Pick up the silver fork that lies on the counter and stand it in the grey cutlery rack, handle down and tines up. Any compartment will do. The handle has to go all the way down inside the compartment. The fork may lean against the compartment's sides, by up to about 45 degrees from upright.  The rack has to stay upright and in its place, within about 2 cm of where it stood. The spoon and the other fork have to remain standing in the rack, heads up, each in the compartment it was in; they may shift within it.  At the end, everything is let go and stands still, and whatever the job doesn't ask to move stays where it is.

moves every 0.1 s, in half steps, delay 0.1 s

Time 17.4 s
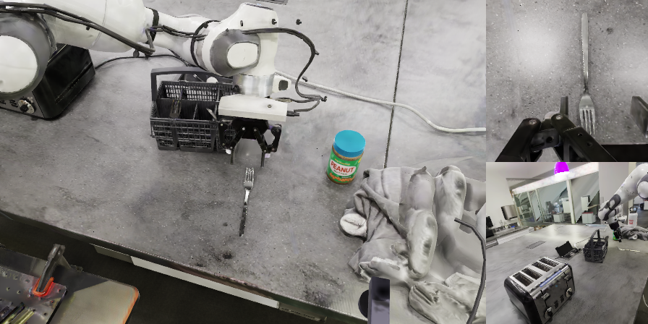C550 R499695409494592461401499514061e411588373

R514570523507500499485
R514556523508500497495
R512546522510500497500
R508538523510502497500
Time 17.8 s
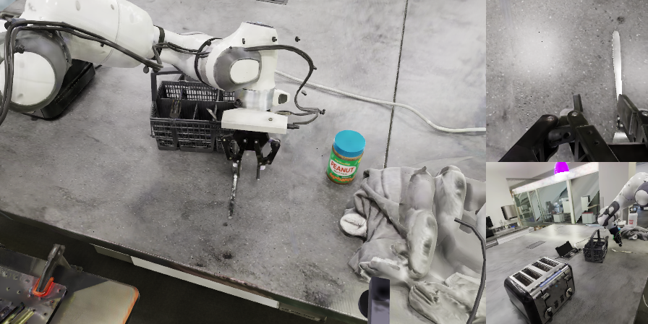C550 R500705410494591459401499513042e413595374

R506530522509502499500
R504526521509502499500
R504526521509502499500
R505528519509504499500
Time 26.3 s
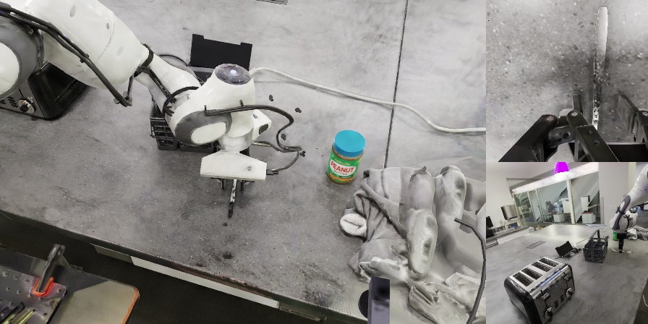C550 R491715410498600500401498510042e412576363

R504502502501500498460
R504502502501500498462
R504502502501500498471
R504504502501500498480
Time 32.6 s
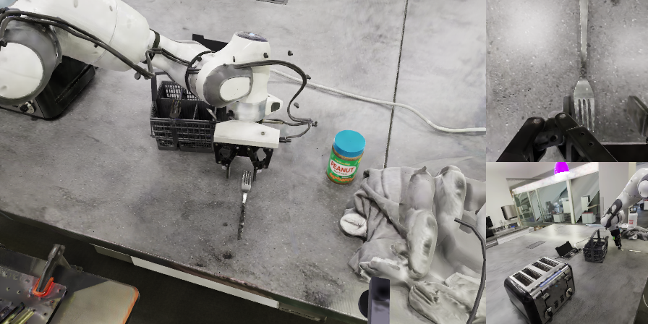C550 R496709411493595471401497512060e412588372

R519520501489500495500
R520516499491500494500
R519512497491500494500
R518508492493500495500
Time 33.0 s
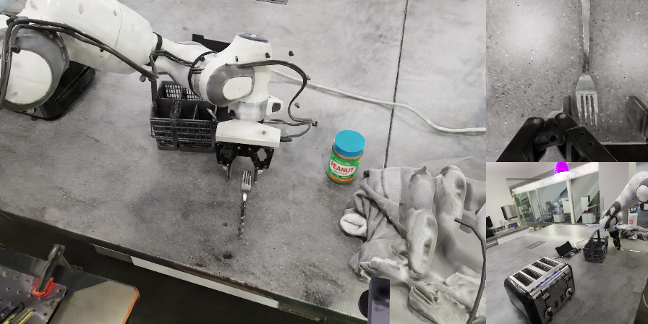C550 R497711413493595469401497512060e413592373

R516506492493500495500
R515504489493500495500
R515504489493500495500
R512504492495498496500
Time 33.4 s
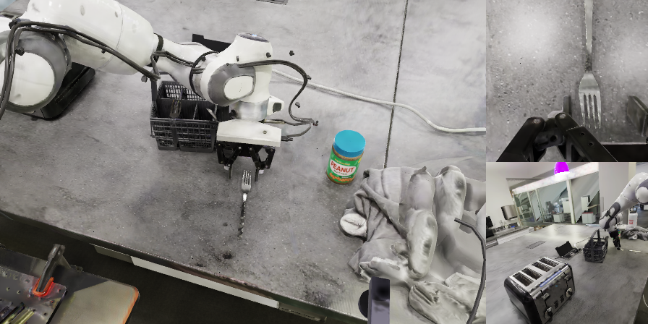C550 R497711413494594468401498512060e413593374

R506504496
R503502499
hold
hold
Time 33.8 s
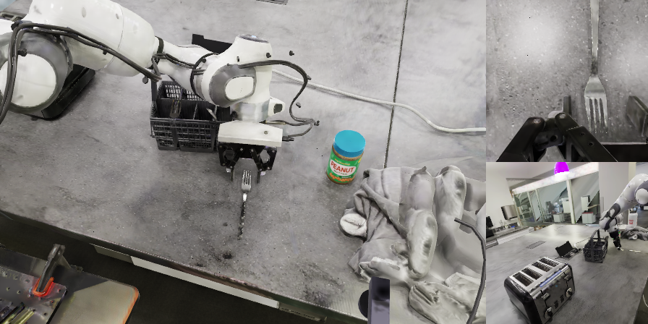C550 R498712412495594466401499511060e413594374

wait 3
R502504501
R504506502
R504506502500500500460
R504506502500500500460
R504504502500500500460
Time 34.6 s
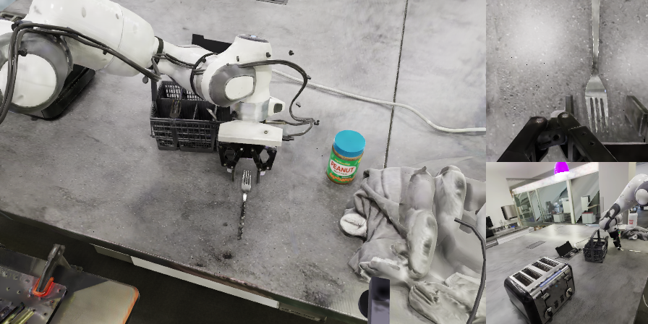C550 R499712412496594466401499511052e413594374

R503504499500500500460
R503502499502502501462
R503502499502502501471
R502502501502500501477
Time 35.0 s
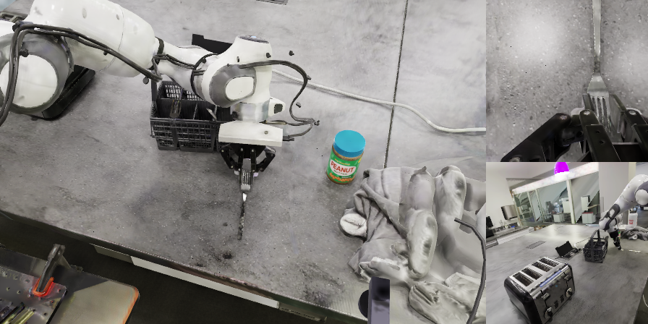C550 R499712412496594466401500511022e413594374

R502502501502500501477
R500502500502500501477
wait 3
R498502504
R501480498
R504458495
R507414488511498500490
R506374479517498500490
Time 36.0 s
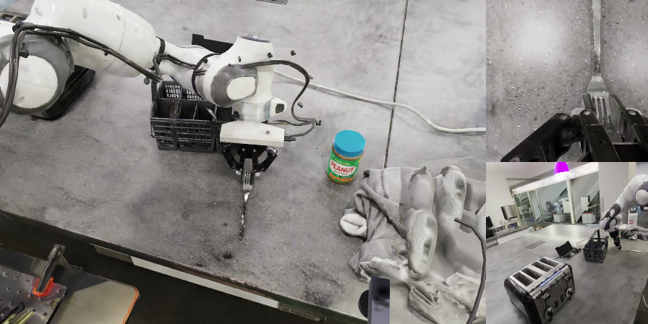C550 R500711412496594466401500512022e413593373

R497342475525496502490
R483328472532494502490
R466328477538494502490
R452336485543492505490
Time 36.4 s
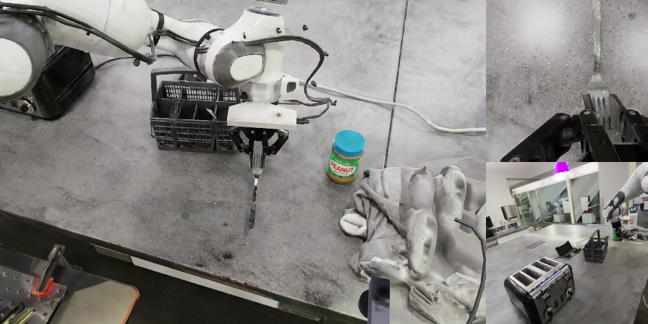C550 R506691410499597475401502512022e412581367

R437344496548492504490
R432350502550492503490
R425358510555490503490
R422364518556490501490
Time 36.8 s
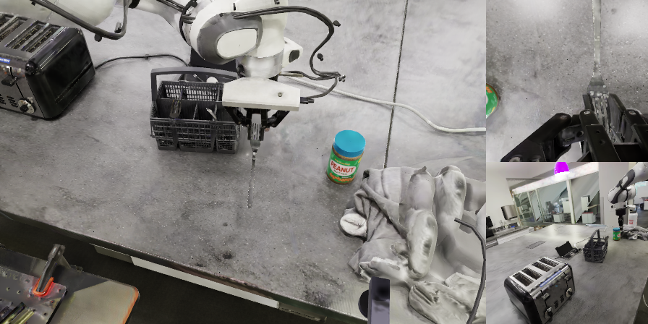C550 R502664411498600500401498510022e404562354

R419376523558490502490
R418386525556492499490
R418400531556492499490
R419410534555492499490
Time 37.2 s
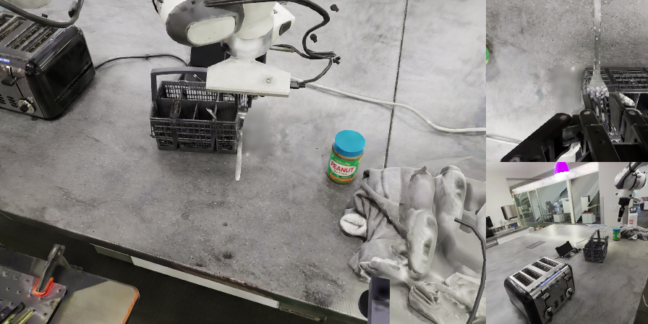C550 R496648416497597525400495507022e396552344

R421424539555492499490
R424432543555494499490
R427446546555494499490
R430456549554494496490
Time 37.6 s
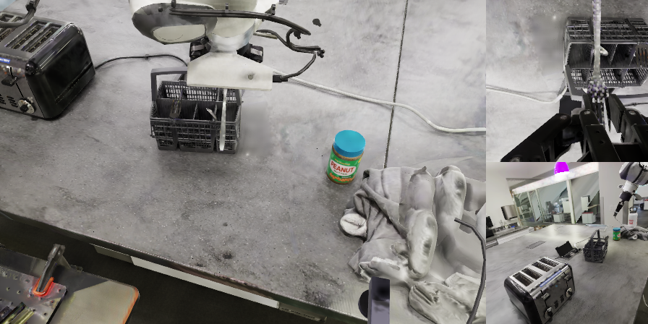C550 R487635424495586550400493503022e389546337

R436474556554496496490
R440486562553498498490
R449508561546498497490
R461520553538498496490
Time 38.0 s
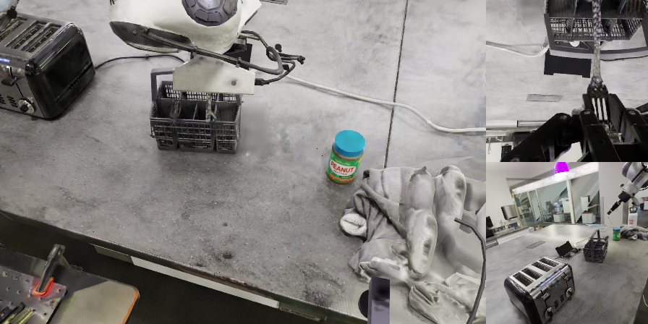C550 R480630435493568573400491499022e386545335

R473528545532500496490
R483528536523500496490
R491530527517500496490
R496528520512500496490
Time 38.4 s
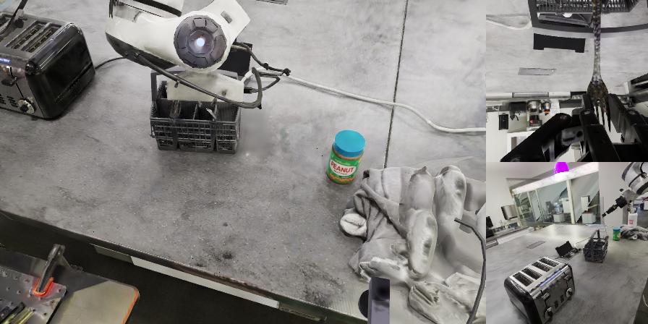C550 R475633443492556583401490496022e388546337

R498524516510500496490
R498520514510500496490
R501516513509500495490
R501514513508500497490
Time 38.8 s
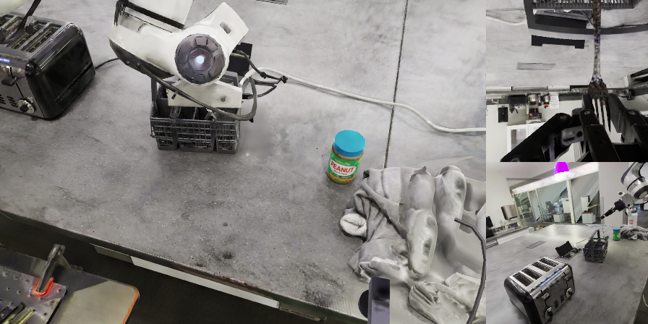C550 R475636446492552585401491496022e390547339

R501514513508500497490
R501512513508500497490
R503510510506500496490
R502506505506500496490
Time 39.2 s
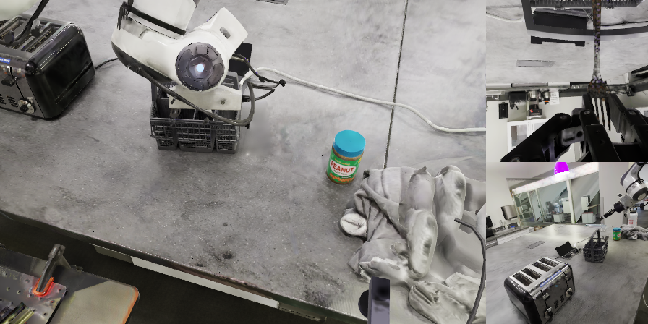C550 R475638448492550586401491496022e391548340

hold
hold
hold
hold
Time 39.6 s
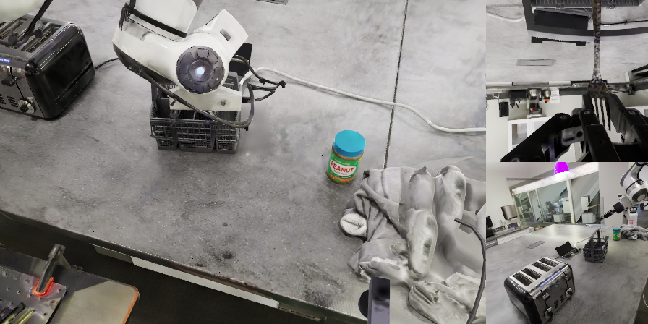C550 R475639449492549587400491496022e391548341

hold
hold
R497502497
R497500497
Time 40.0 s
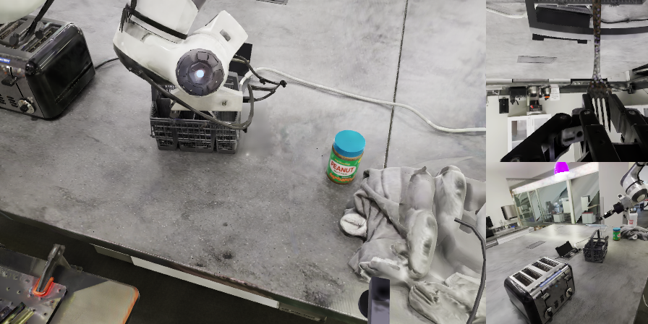C550 R475639449493548587400493496022e392548341

R496500498
R496500498
R496500498
R496500498
R497500497
R496526500498498504490
R496550505500496506490
R500578506500496506490
